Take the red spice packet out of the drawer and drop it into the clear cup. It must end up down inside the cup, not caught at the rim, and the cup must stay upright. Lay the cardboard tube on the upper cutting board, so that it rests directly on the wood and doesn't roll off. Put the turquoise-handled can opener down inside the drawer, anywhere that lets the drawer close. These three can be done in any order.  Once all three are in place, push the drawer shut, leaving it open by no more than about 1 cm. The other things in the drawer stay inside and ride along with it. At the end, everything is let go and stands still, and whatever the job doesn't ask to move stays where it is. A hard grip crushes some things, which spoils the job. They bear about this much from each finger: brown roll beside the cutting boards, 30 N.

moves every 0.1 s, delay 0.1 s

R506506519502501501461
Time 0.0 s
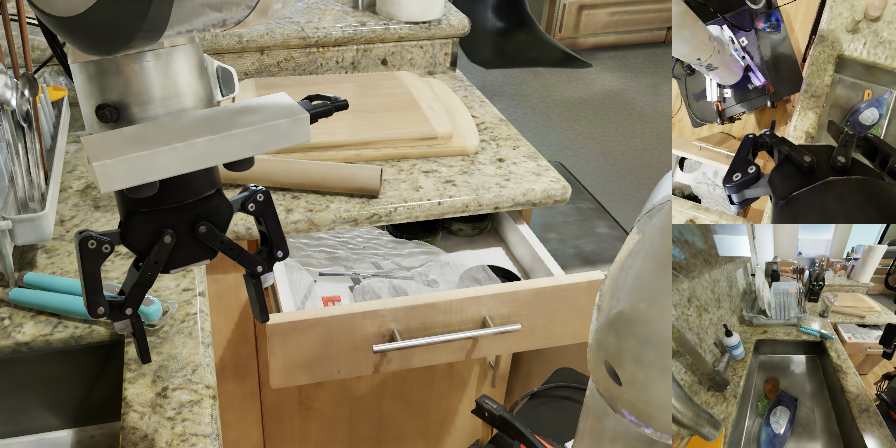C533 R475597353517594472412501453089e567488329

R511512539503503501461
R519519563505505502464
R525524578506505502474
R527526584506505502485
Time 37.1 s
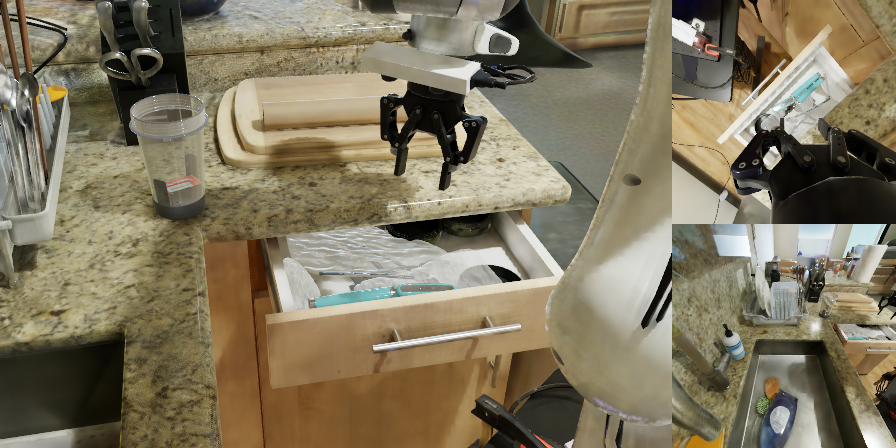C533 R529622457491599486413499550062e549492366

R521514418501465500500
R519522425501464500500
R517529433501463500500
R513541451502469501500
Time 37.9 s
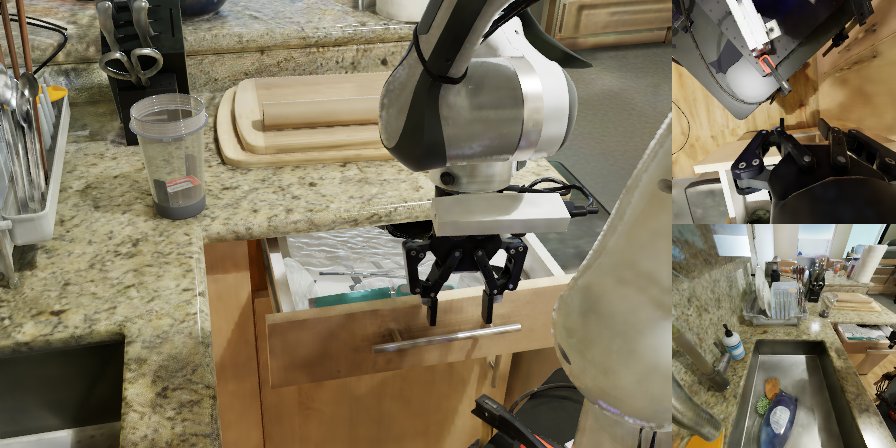C533 R536645414499598482401497490062e556489357

R508569526501490496500
R506551528501493496500
R504533529501496497500
R501517528
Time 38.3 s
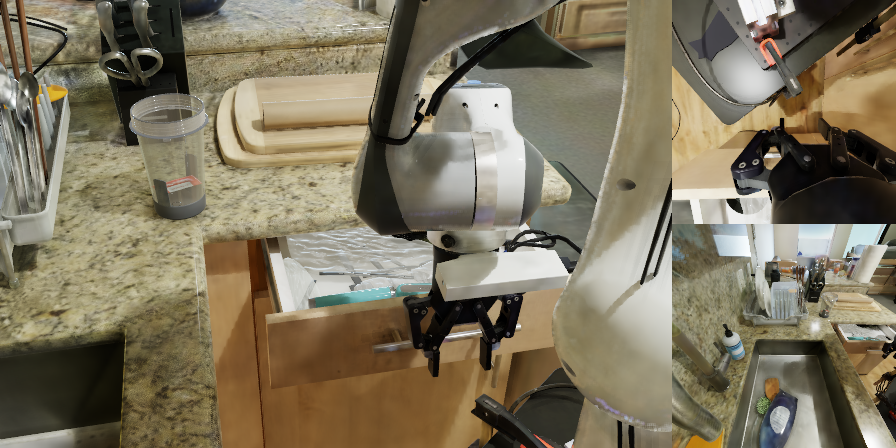C533 R538662413503598482402499480062e540495371

R499506527
R497500526
R497499524
R497500520
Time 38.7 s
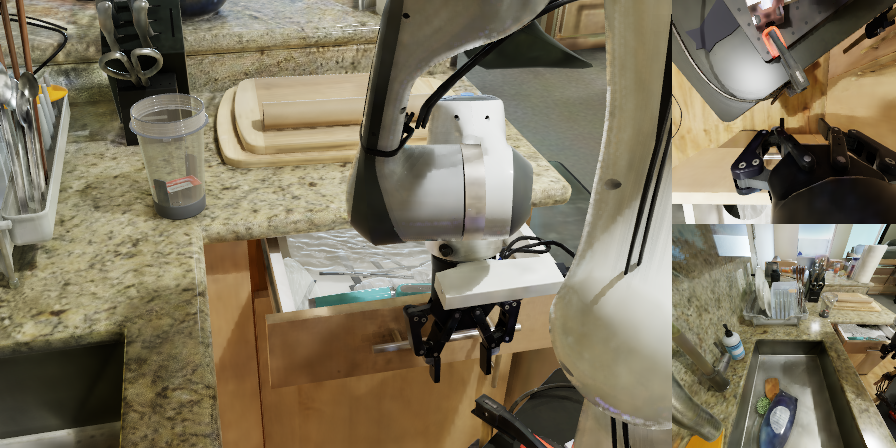C533 R539665415504598482402500479062e537498376

R498501513
R499502505
R499502500
R499501497
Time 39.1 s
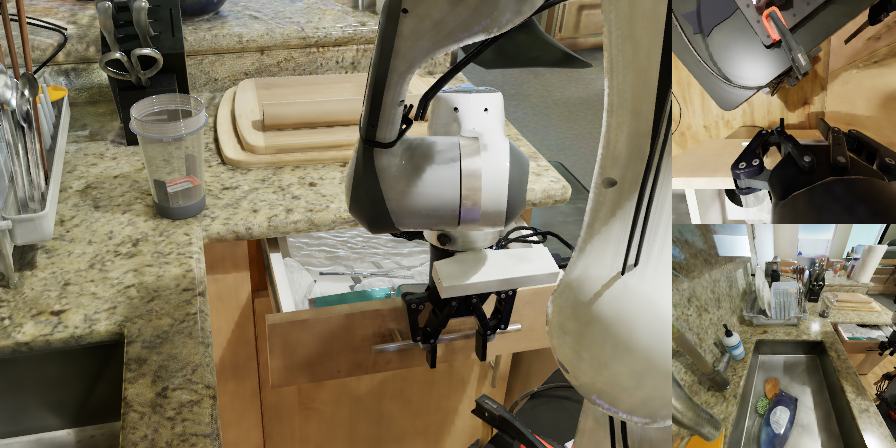C533 R538665420503599484402500480062e537499377

R499500497
R499499498
hold
hold
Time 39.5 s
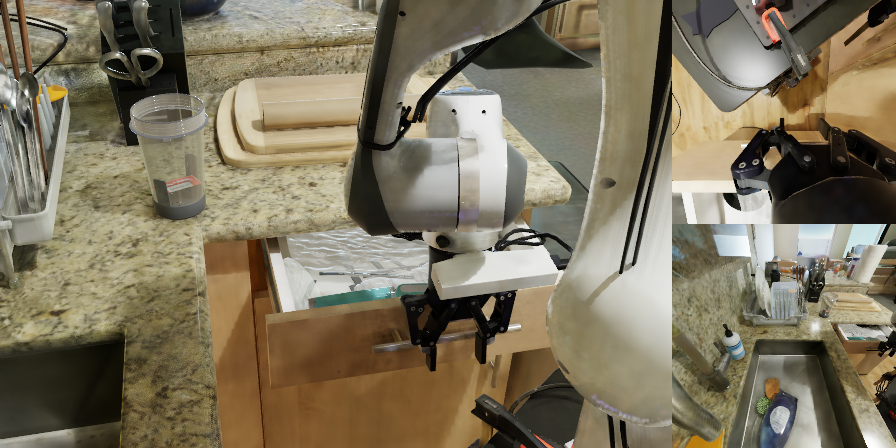C533 R538665420503599483402500480062e536500378

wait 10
R498499507
R497499515502500500500
R496500525505500501500
R495501532507500501500
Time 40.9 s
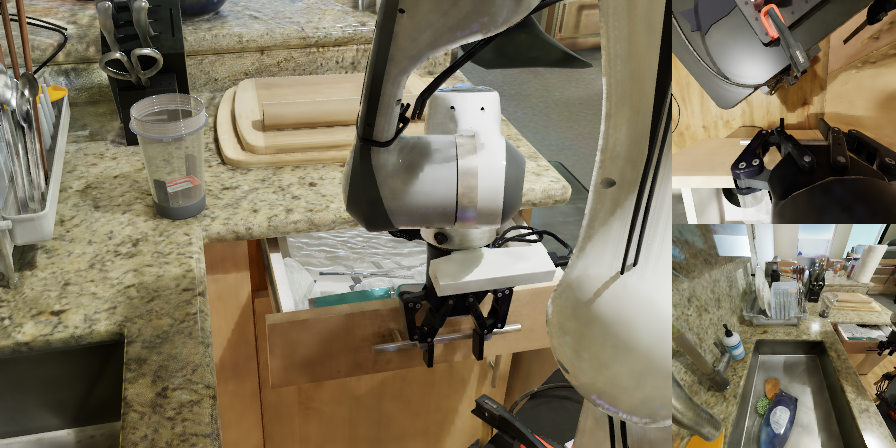C533 R537665422503599484402499480062e536499378

R495504543513500502500
R494507554518500502500
R493508567523500502500
R492508574525500502500
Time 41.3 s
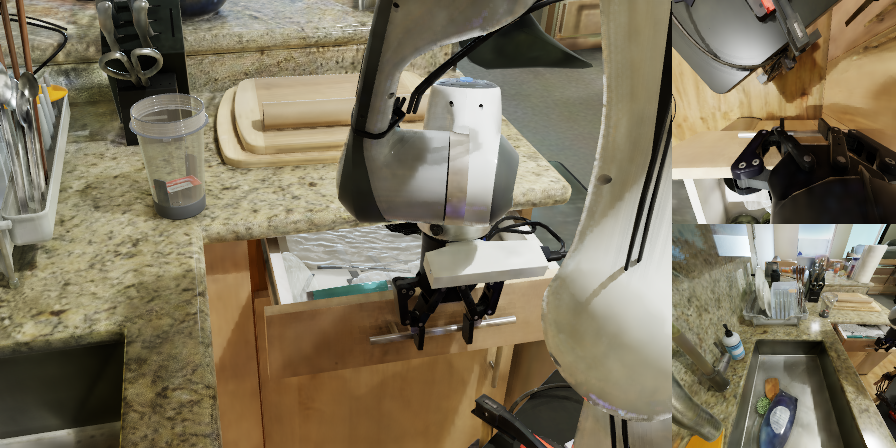C533 R535664430499600494402498480062e537500380

R491509576526500503500
R491509576525500503500
R492510575525500503500
R492510574525501504500
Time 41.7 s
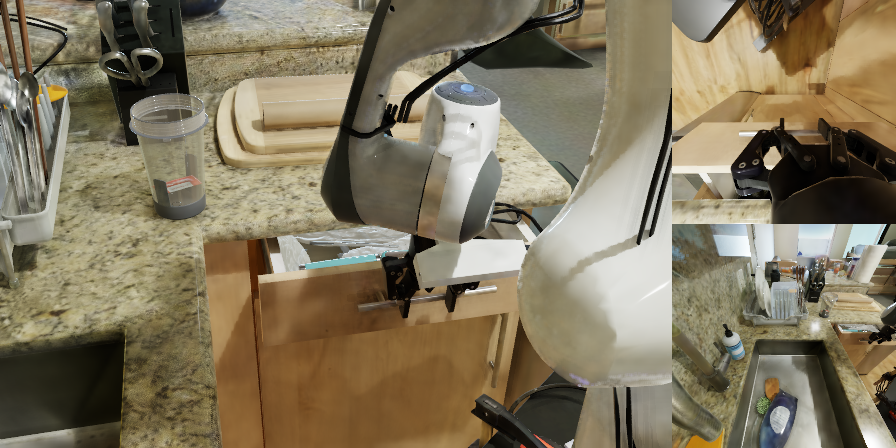C533 R531664448495598518402499479062e543505389

R491510571524501504500
R490511568523501504500
R490510558519501504500
R488509550515501504500
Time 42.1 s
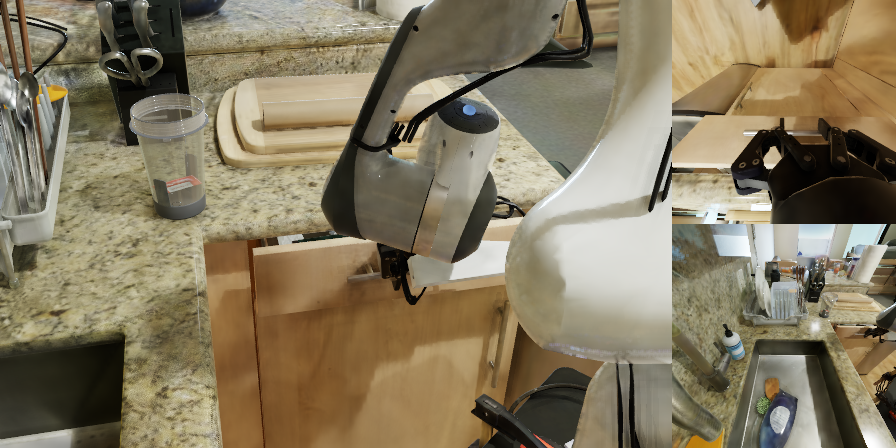C533 R530665465493592538402501479062e552514400

R489507539511501504500
R489505532508501503500
R490503527506501502500
R491502524505500502500
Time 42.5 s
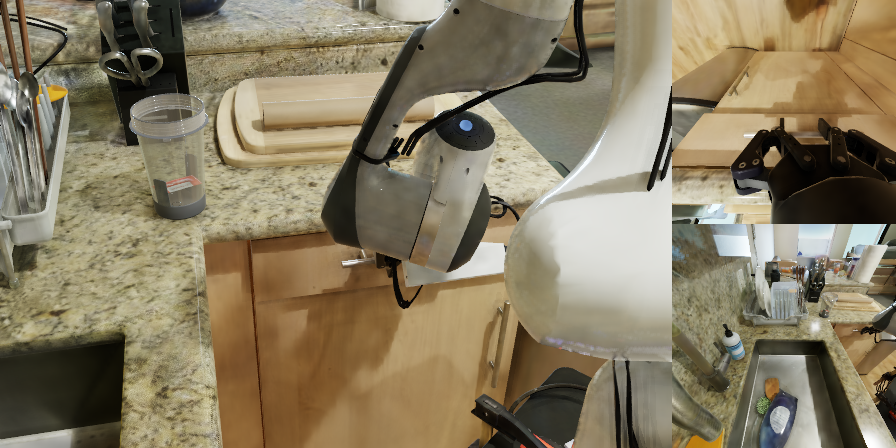C533 R528667474491589545402501480062e554520406

R492502519504500502500
R493502516504500501500
R493502512503500501500
R494502510503500501500
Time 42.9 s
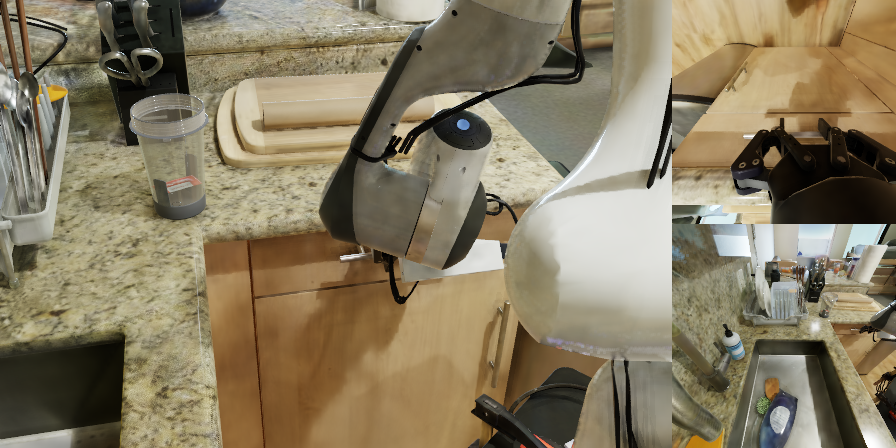C533 R528667477491588547402500480062e554521407

R494502509503500501500
R494502509503500501500
R495502509
R496501508
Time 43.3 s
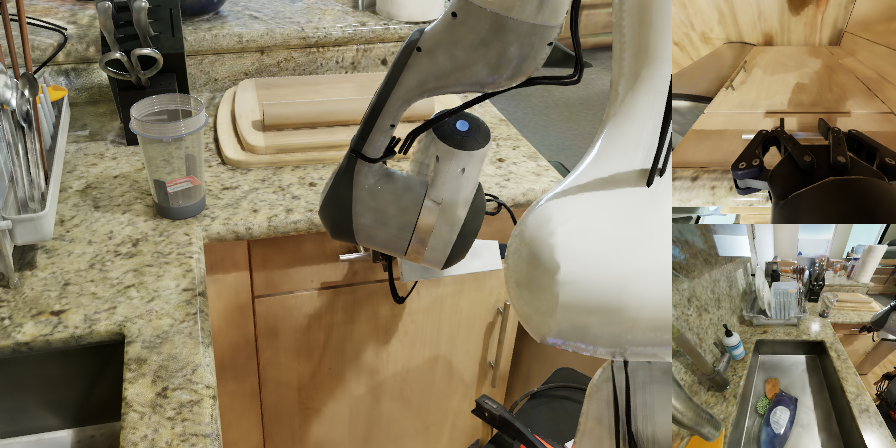C533 R527667477490588547402500480062e554522407

R498499507
R499498507
R500497506
R500496506
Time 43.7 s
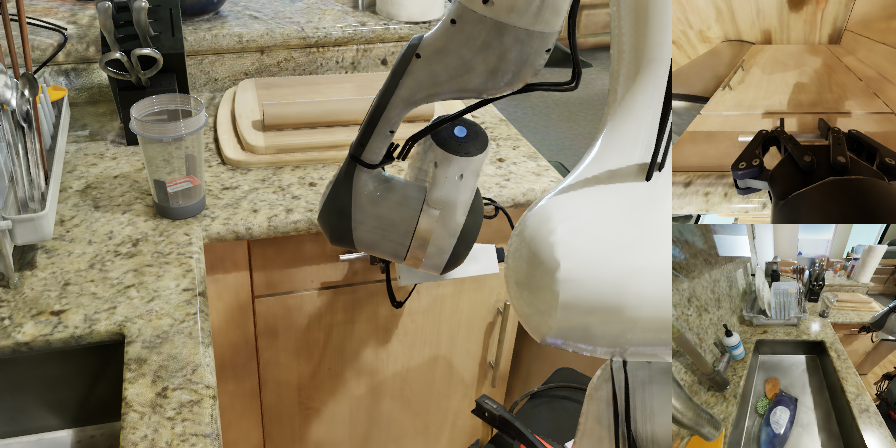C533 R526668478490587548402500479062e554523408

R500495505
R503490491498500499500
R506486477495500499500
R508472463491500498527
R511459450486501497527
R514441440482501496524
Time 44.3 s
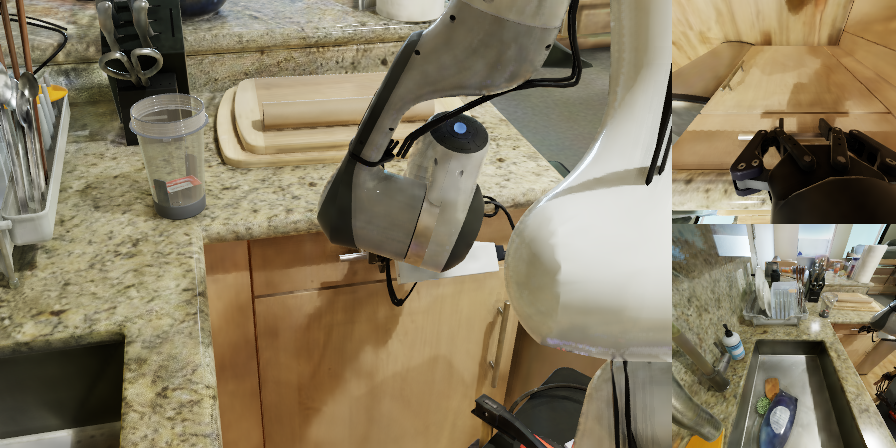C533 R526666476490588546402500479070e552520405

R516436439482500495514
R512439443485500497505
R510447445487500498500
R508466449489501500500
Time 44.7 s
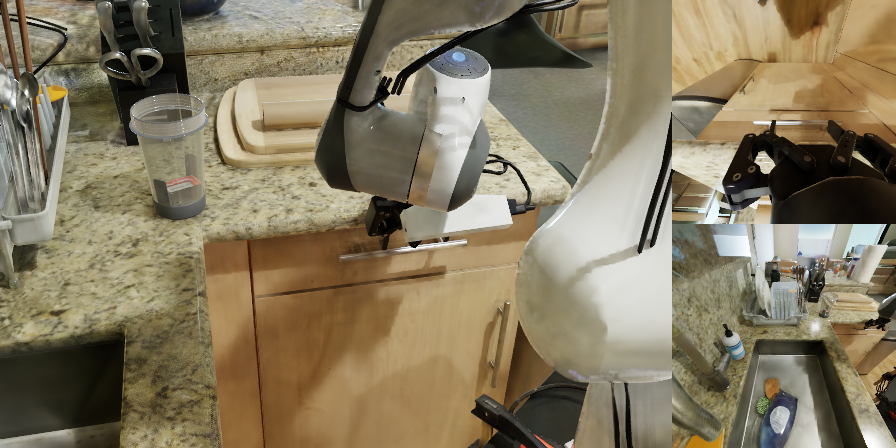C533 R528651469495594535402502479089e543504387

R511471448487501500500
R511484455489501500500
R510491461491501501500
R508498466492501502500
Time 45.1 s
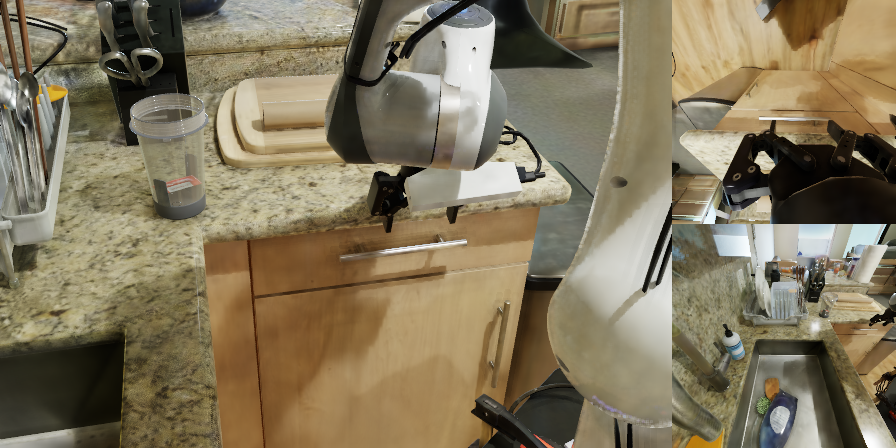C533 R529641464496595530402503479089e540496373

R507503470493501501500
R506505473494501501500
R506505474494501501500
R505505475495501501500
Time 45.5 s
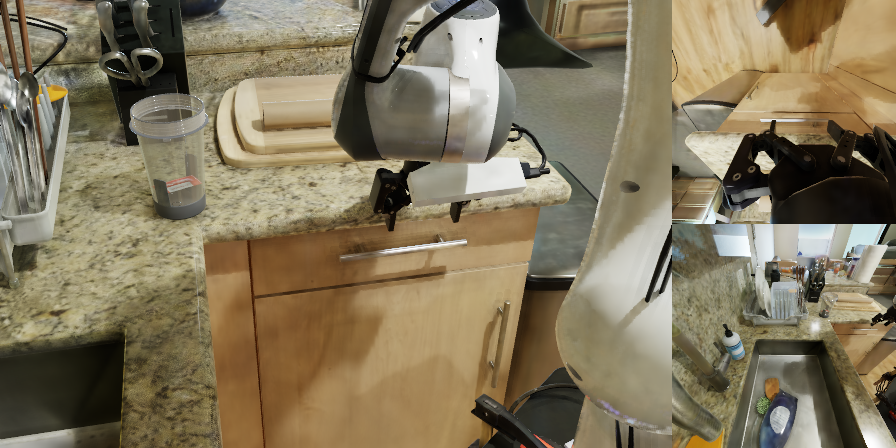C533 R530640461496596528402502479089e541495370

R505503479496500501500
R503500486
R501498492
R500498498
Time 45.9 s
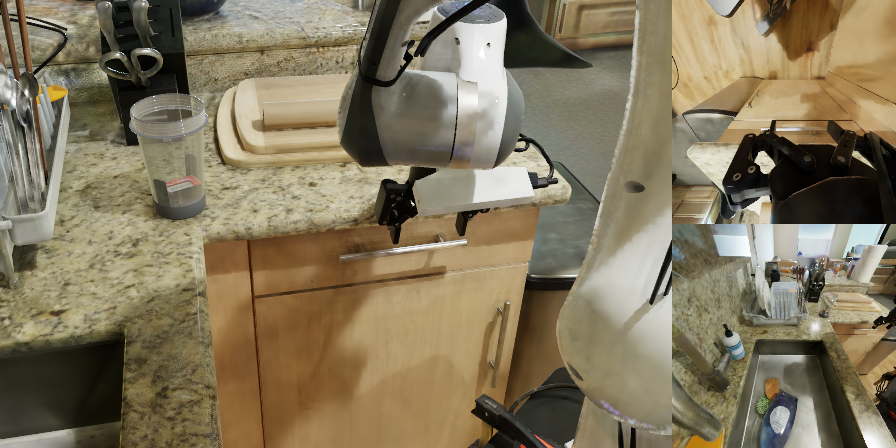C533 R531641456496597524402501480089e543494369

hold
R500500503
R500502503
R501502503
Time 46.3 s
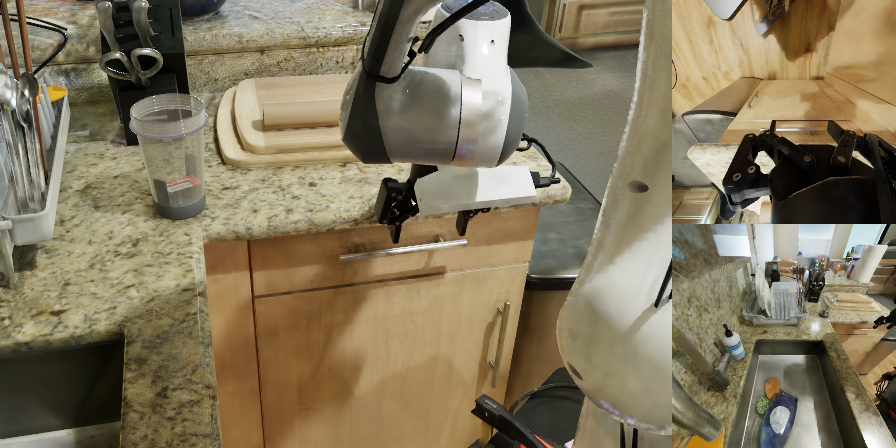C533 R531641455495597524402500480089e544493368

R501502503
R501502503
R501502503
R501502503
R501502503
R501502503
R500502503
R500501503
R500501503
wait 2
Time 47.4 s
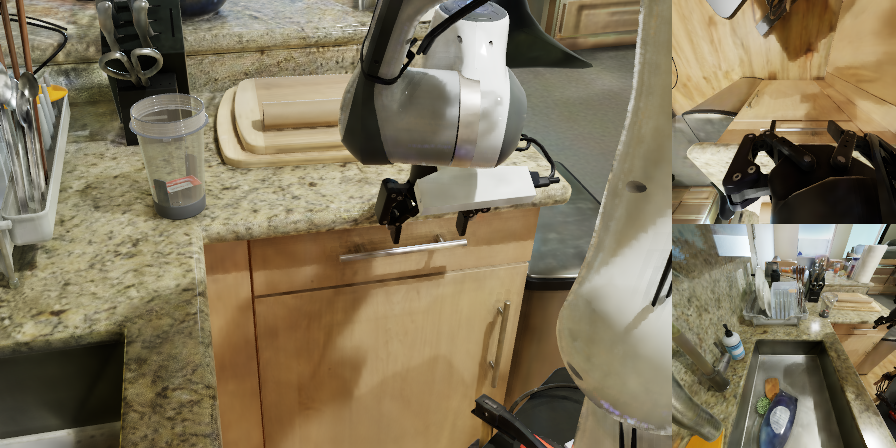C533 R531641455496597524402501479089e543493368

hold
hold
hold
hold
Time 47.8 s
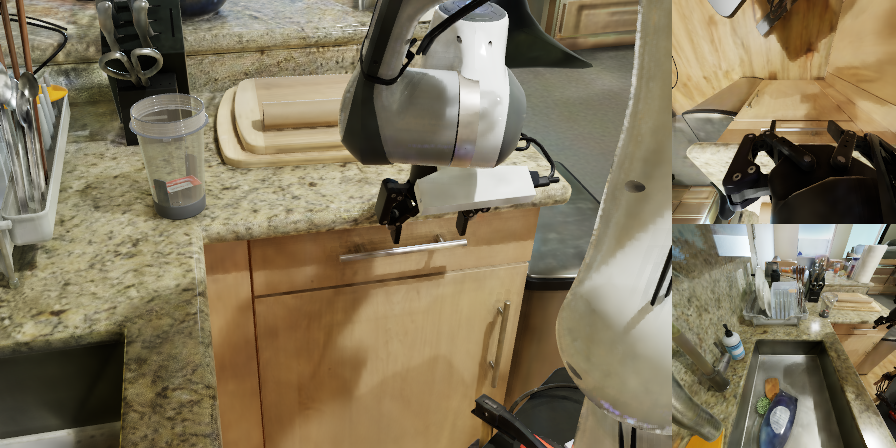C533 R531641456496597524402501479089e543494368

hold
hold
hold
hold
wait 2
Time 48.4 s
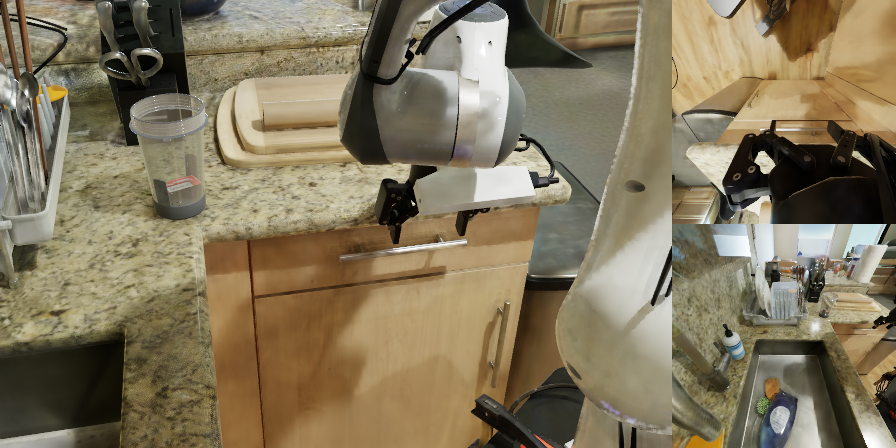C533 R531641456496597524402501480089e543494368

hold
hold
hold
hold
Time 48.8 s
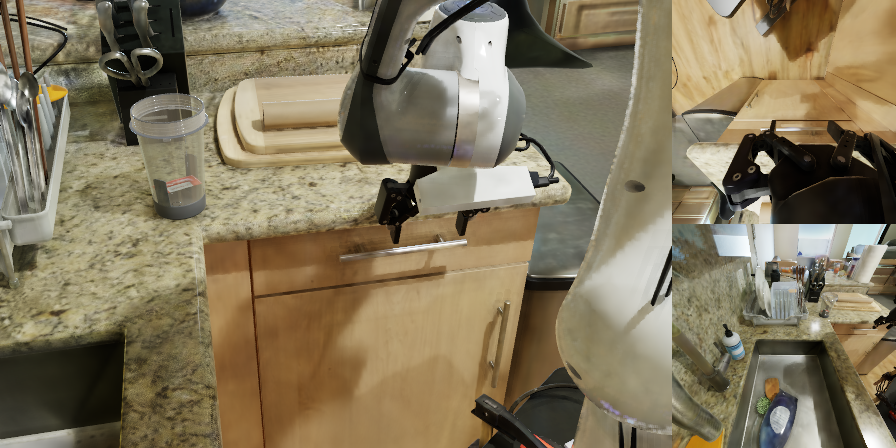C533 R531641456496597524402501480089e543494368

hold
hold
hold
hold
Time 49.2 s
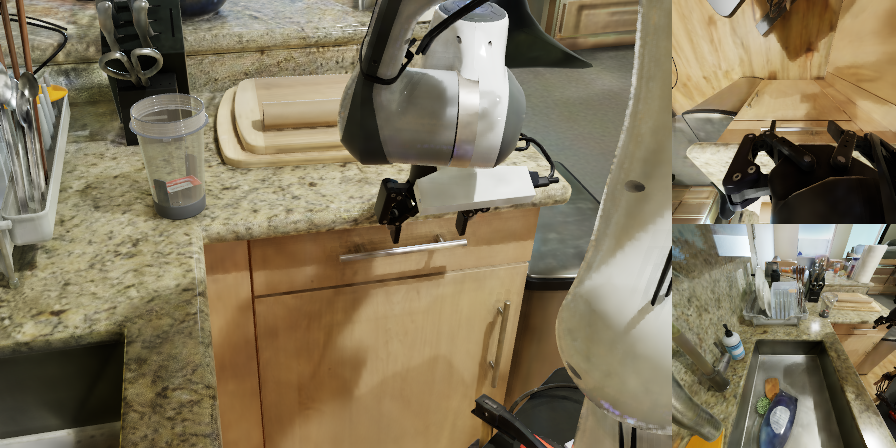C533 R531641456496597524402501480089e543494368

done
